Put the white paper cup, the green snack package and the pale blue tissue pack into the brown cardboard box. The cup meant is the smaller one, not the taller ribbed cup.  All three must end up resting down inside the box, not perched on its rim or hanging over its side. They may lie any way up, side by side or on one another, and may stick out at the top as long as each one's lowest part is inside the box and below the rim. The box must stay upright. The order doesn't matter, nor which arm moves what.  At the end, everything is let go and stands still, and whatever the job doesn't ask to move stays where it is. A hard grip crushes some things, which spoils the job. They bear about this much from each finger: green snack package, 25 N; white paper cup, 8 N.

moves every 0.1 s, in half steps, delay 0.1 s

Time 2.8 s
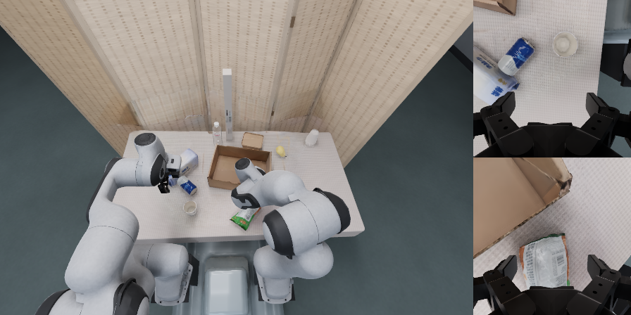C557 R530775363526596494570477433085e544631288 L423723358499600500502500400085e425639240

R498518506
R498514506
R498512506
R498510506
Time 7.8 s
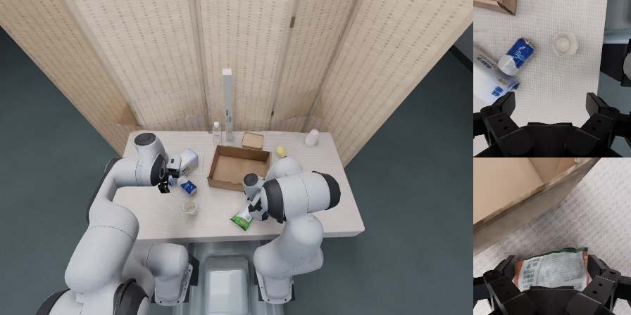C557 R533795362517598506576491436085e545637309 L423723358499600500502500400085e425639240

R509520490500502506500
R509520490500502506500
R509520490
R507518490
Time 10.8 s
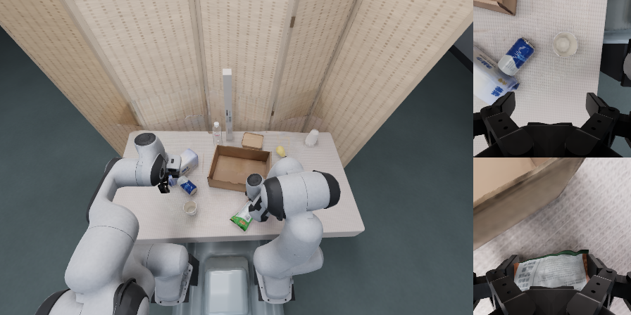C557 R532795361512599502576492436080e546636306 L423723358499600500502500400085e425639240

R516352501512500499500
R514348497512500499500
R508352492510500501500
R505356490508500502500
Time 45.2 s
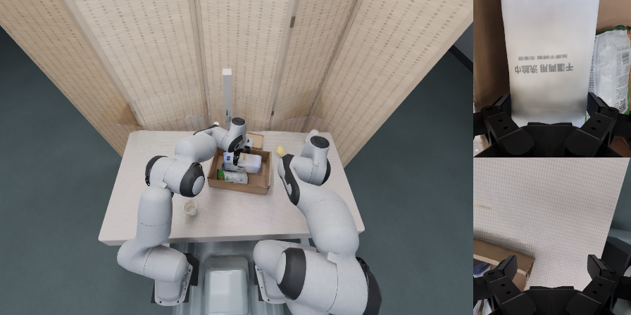C557 R577735365500600500521500402085e550634255 L503777426500600496482496402085e446662336

L472394470500482502500
L457410454498474502500
L442428435498466504500
L428454422496460504500
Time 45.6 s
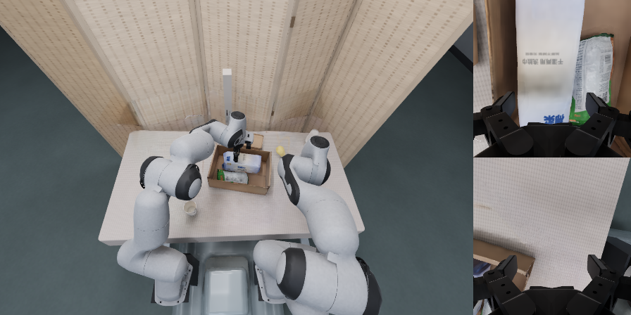C557 R577735365500600500521500402085e550634255 L501763423500600496492496400085e444655330

L421470413496456504500
L417480409498454504500
L417486411500454504500
L419486411502452504500
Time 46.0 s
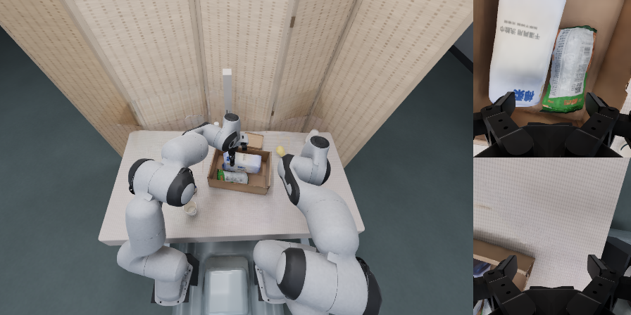C557 R577735365500600500521500402085e550634255 L493761413499600493510493401085e441648323

L421486411502452504500
L421484411502452504500
L421484413502452504500
L423484414502452502500
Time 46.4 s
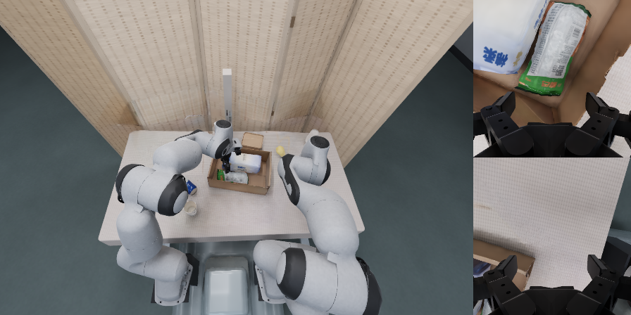C557 R577735365500600500521500402085e550634255 L484761402498600491532492406085e438641313

L423484416502452502500
L423486416504452504500
L423486416504452504500
L425486416504452504500
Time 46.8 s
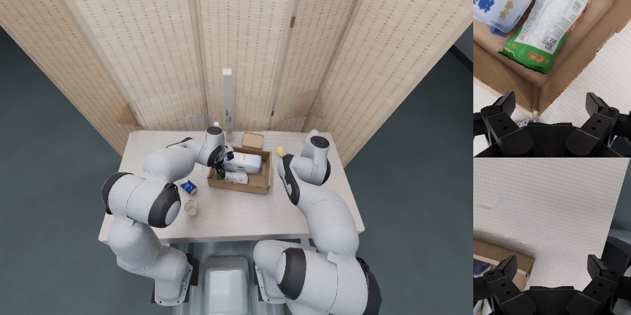C557 R577735365500600500521500402085e550634255 L474761390498599489553492416085e434636304

L427486416504452504500
L427486416504452504500
L427486416504452504500
L426486418504452504500
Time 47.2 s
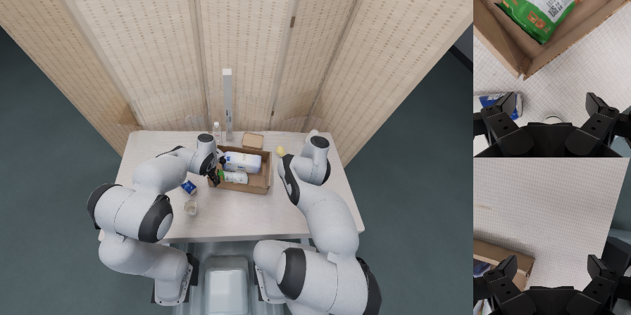C557 R577735365500600500521500402085e550634255 L463761377498599487573493432084e431633292

L426486418504452504500
L428486418504452504500
L428488418504452504500
L430492418504454504500
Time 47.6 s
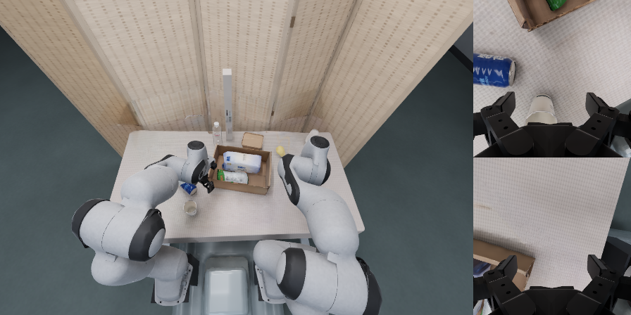C557 R577735365500600500521500402085e550634255 L454761366498599486587495451084e428631281

L430494418504454504500
L449494439504466504500
L455502447504470504500
L460510456504472502500
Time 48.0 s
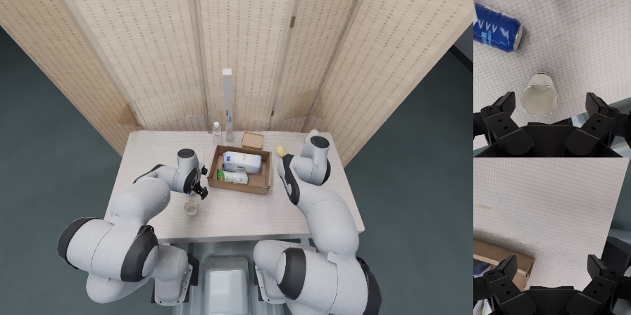C557 R577735365500600500521500402085e550634255 L446761356497599485594498467084e427631271

L462516458504474502500
L472512470504480500500
L475512477506484500500
L481510483506486500500
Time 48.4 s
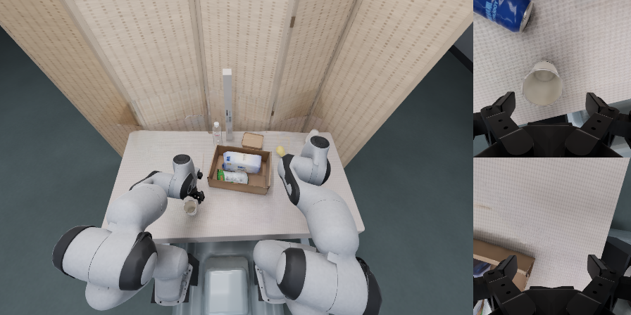C557 R577735365500600500521500402085e550634255 L442764351497599484597498475084e427631268

L481510485506486500500
L483510485504488500500
L483508487504488500500
L484506491506490500500
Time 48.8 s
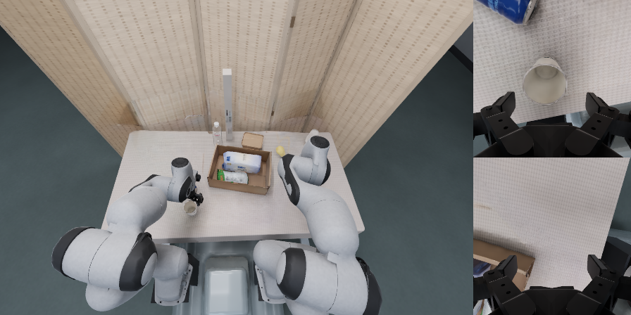C557 R577735365500600500521500402085e550634255 L441767349498599484598499480084e427631267

L484506491506490500500
L484508491506490500500
L486506491504490500500
L488502495504492500500
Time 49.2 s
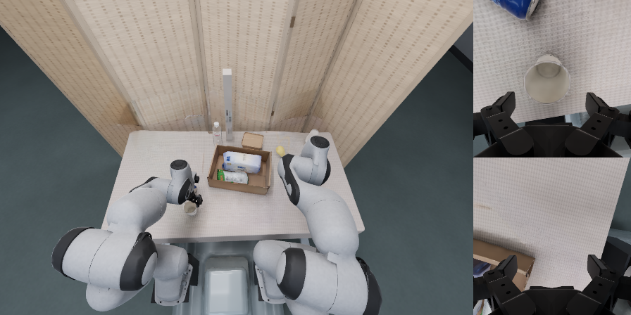C557 R577735365500600500521500402085e550634255 L440769348498599484598500482084e427631267

L492498498504494500500
L492496502504496500500
L494496502504496500500
L494496502504496500500
L494496500
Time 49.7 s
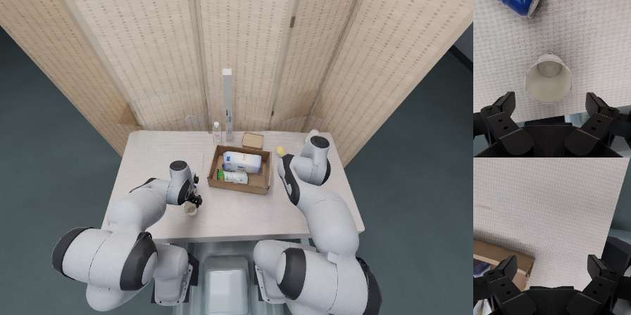C557 R577735365500600500521500402085e550634255 L439769348498599485599500484084e427631267

L494496498
L496496498
hold
hold
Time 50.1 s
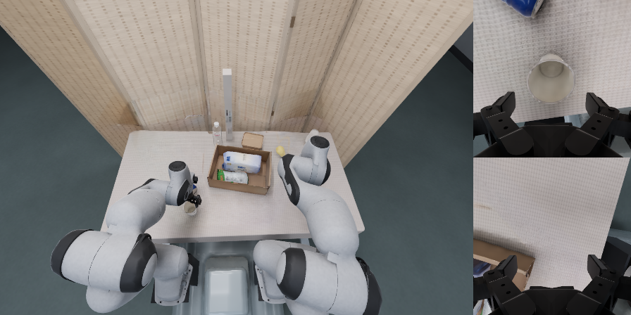C557 R577735365500600500521500402085e550634255 L438769347498599486599500485084e427631266

hold
hold
hold
hold
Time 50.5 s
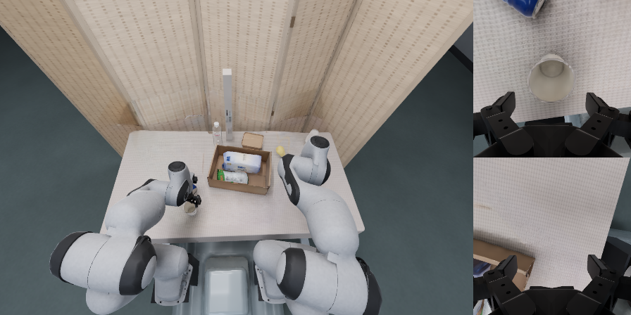C557 R577735365500600500521500402085e550634255 L438768347498599486599500485084e427631265

L502506500
L502510500
L502520502
L502530502
L502540502
L502548502
L504552504
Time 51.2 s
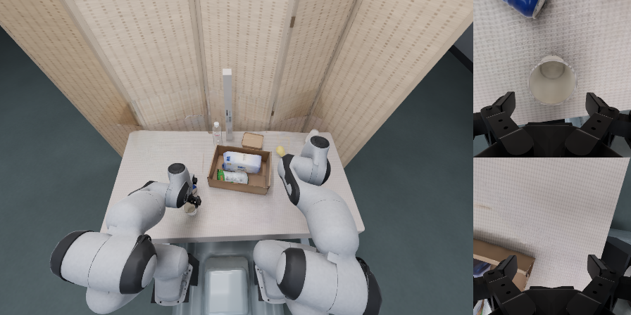C557 R577735365500600500521500402085e550634255 L438771347498599488599500485084e427631267

L504552504
L504552506
L504550506
L502550504
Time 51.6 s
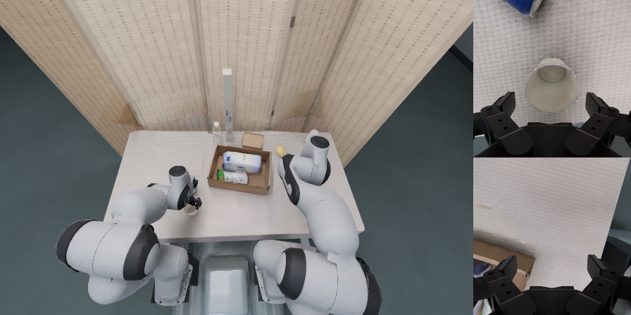C557 R577735365500600500521500402085e550634255 L438776347498599488599500485084e427631273

L502548504
L502546504
L502544504
L502538504
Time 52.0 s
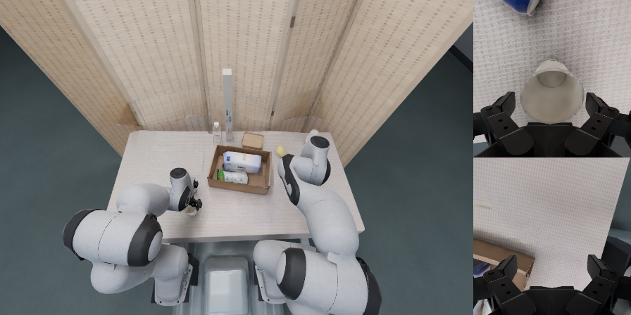C557 R577735365500600500521500402085e550634255 L438781347499599488599500486084e428631279

L502534504
L502528504
L502524506
L502518506
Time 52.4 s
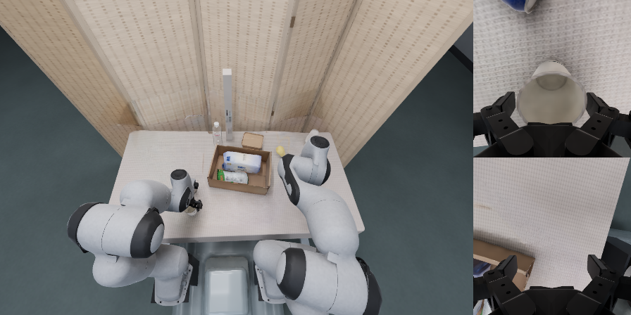C557 R577735365500600500521500402085e550634255 L438784347499599487599499486084e428631283

L502516506
L502514506
L502514508
L500514508498502502481
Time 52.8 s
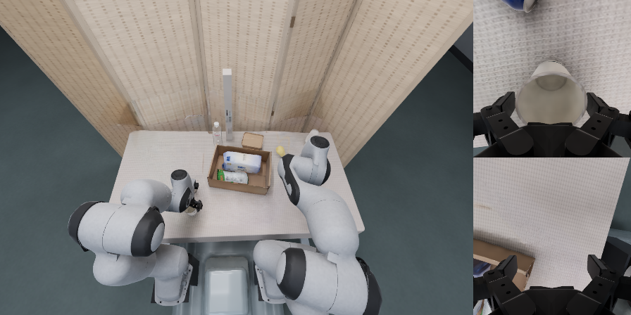C557 R577735365500600500521500402085e550634255 L438784347499599487599499486084e428631284

L500510508498502502481
L502506508498500500481
L502502506
hold
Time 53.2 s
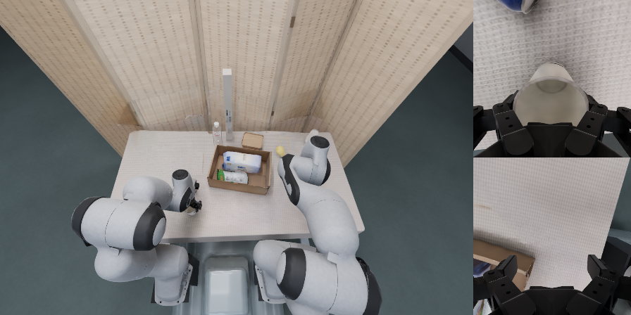C557 R577735365500600500521500402085e550634255 L438786348498599486599500485065e428631287

hold
L498494498
L498490498
L498474498
L498458496
L498432496
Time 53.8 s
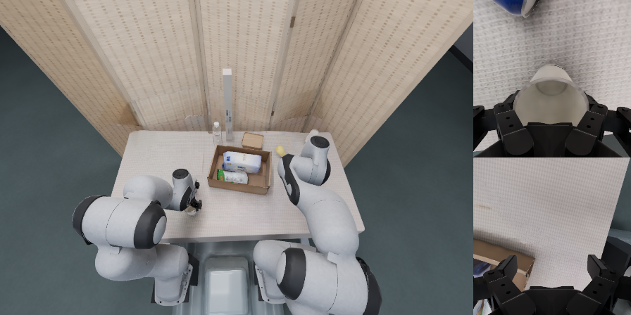C557 R577735365500600500521500402085e550634255 L438785348498599485599500485065e428631286

L498406496
L498386496
L500374492
L501372490506500498500
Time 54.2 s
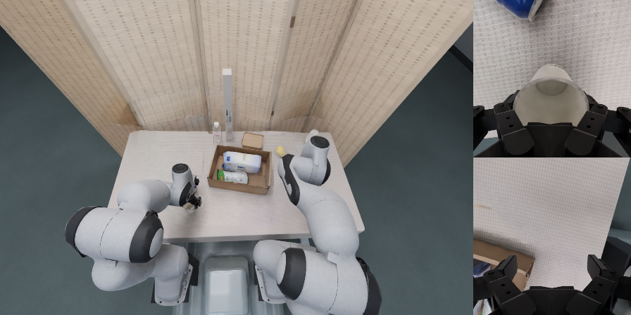C557 R577735365500600500521500402085e550634255 L438777349497599484599501485065e428631278

L503374486506500496500
L505384484504500496500
L507394482504502494500
L509418482502502494500
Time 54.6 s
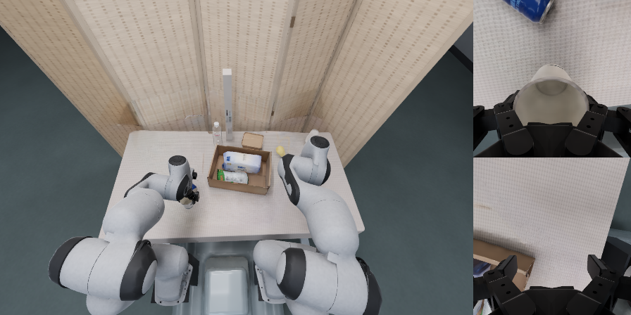C557 R577735365500600500521500402085e550634255 L437759350495599485599503486065e427632260

L509438482502502492500
L509460482500502492500
L509476482500502492500
L509484482500502492500
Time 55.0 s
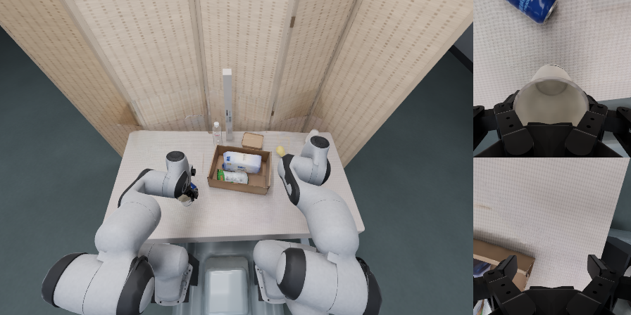C557 R577735365500600500521500402085e550634255 L437753350494599486599504486065e427633254

L511486483500502492500
L511486483500502492500
L511486483500502492500
L511486485500502492500
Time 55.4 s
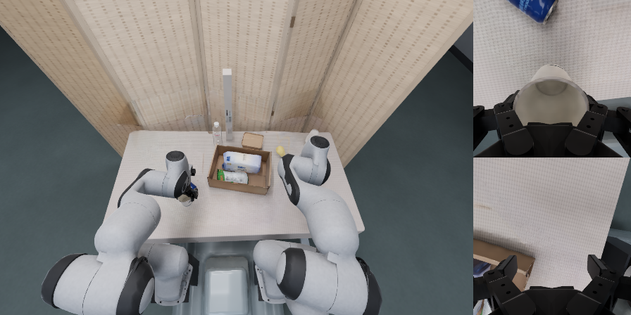C557 R577735365500600500521500402085e550634255 L437752349495599486599503486065e427634253

L509488486500502494500
L507494490
L502502492
L500506494
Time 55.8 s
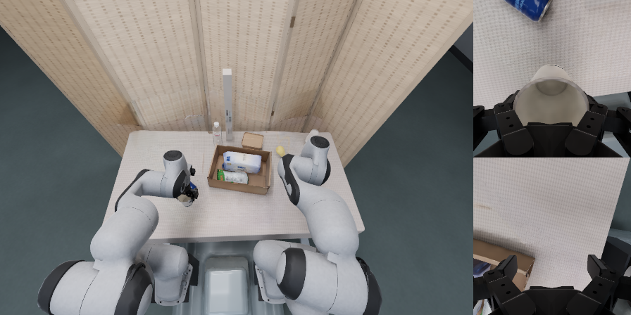C557 R577735365500600500521500402085e550634255 L438750348498599486599500485065e426635250

L498508496
L500506500
L500504502
L500502504
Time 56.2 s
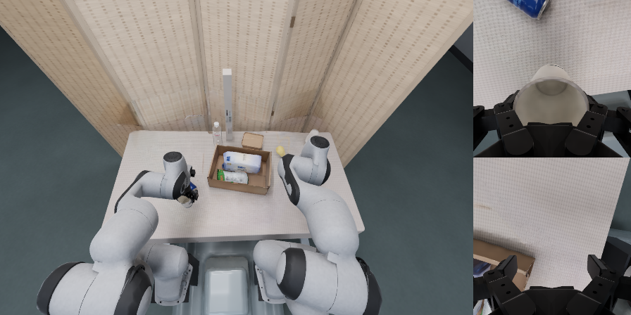C557 R577735365500600500521500402085e550634255 L438751347498599486599500485065e426635249

L500502506
L500502506
L500502506
L500502504
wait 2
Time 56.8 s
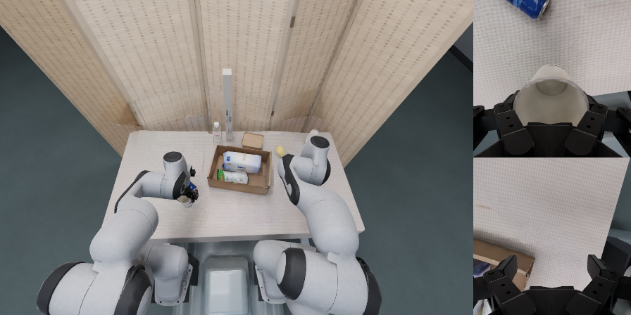C557 R577735365500600500521500402085e550634255 L438751348498599486599500485065e426635250

hold
L504502504
L510502507
L523502511
L535502518
L555504527
L570502536
L586502545
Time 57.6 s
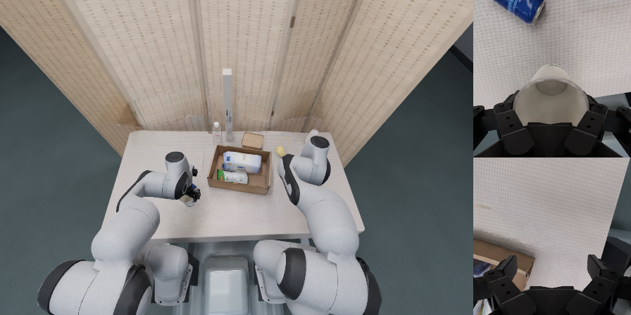C557 R577735365500600500521500402085e550634255 L443751349499599488599499484065e426634252

L595502551
L601502554
L603504556
L603504556
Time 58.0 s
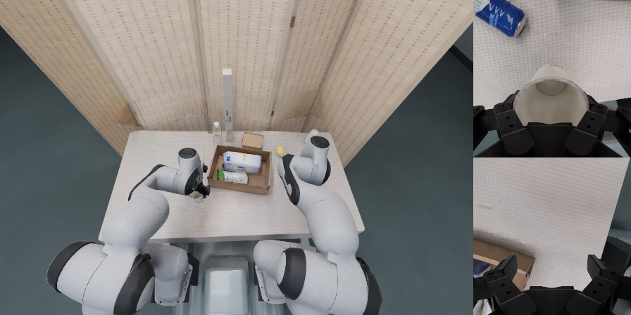C557 R577735365500600500521500402085e550634255 L455751355498599488599500484065e428632261

L603504556
L603504554
L605504554
L605504554
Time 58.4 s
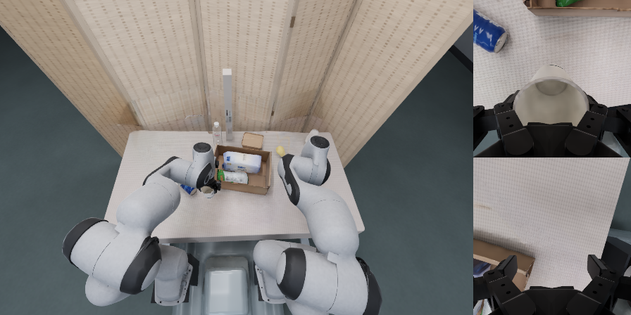C557 R577735365500600500521500402085e550634255 L467751361498599488599500484065e430631271

L605504554
L603504554
L601506556
L599506558
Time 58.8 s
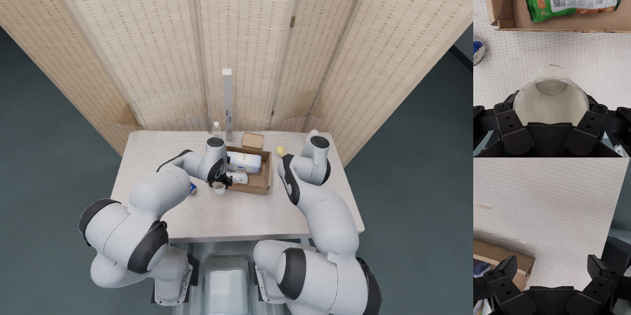C557 R577735365500600500521500402085e550634255 L481751367500599487599498485065e433631282

L599504558
L599504558
L599504556
L597502555498500506500
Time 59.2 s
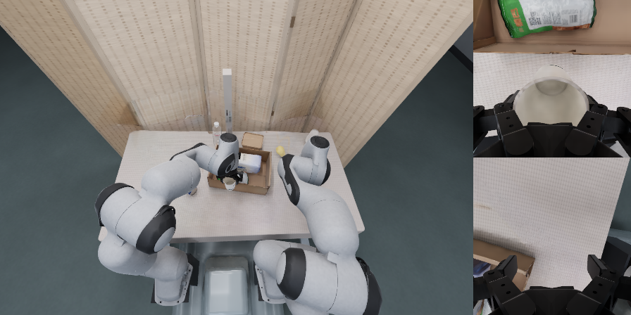C557 R577735365500600500521500402085e550634255 L496751375500599488599498485065e437634294

L597502553498500506500
L597500553496500506500
L597500553496498506500
L597500553498498506500
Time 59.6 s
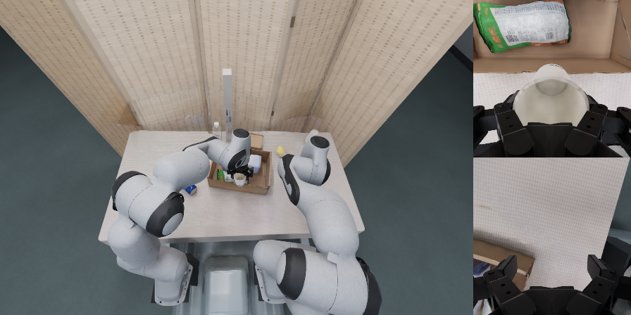C557 R577735365500600500521500402085e550634255 L508752380501599487599497484065e440637304

L595502553498498508500
L587506551498500508500
L580510546498498508500
L566522542498498506500
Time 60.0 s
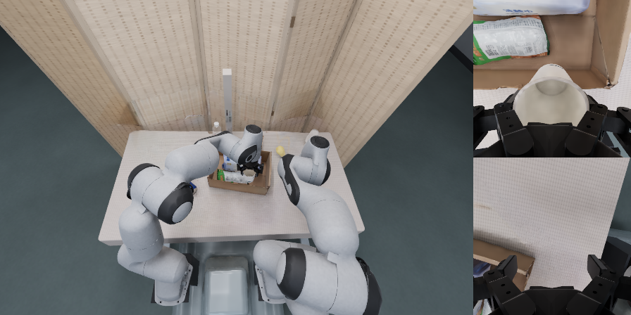C557 R577735365500600500521500402085e550634255 L521753386501599487599497484065e445643313

L552532537500498506500
L534548530500498506500
L521558523500498508500
L513572521502498506500
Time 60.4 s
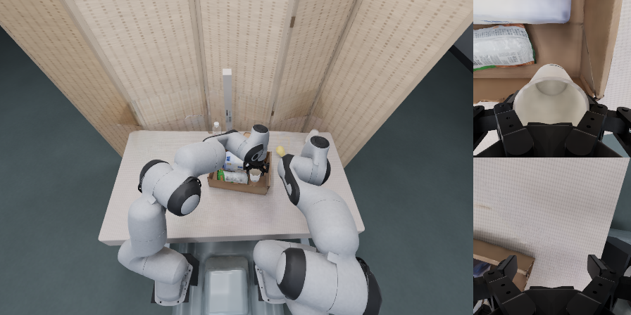C557 R577735365500600500521500402085e550634255 L528759389500599485599497484065e449649321

L511580519504498506500
L509582519504498504500
L509576515504498504500
L507556512504498504500
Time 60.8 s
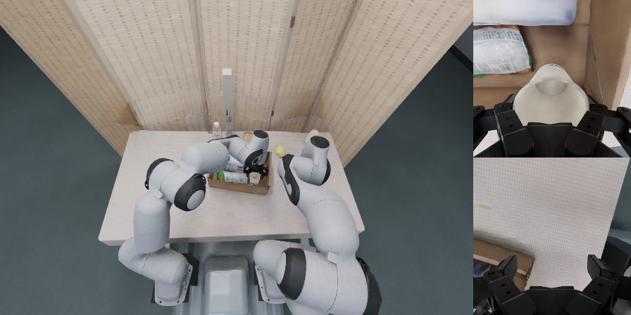C557 R577735365500600500521500402085e550634255 L528772390500599484599498484065e452654326

L507544512504498504500
L505534512506498504500
L505528514506498504500
L505520512506498504500
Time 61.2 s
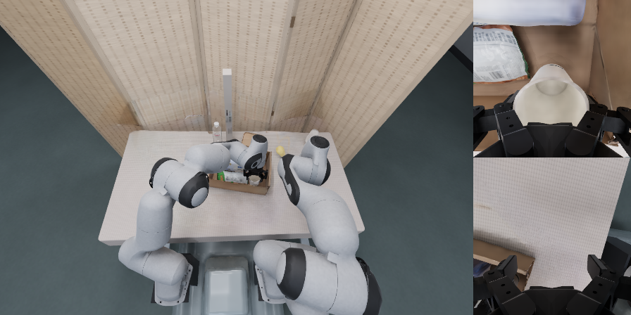C557 R577735365500600500521500402085e550634255 L528779390500599484599497484065e453657328

L505518512506498504500
L505518512506498504500
L505518512506498504500
L505516510506498506500
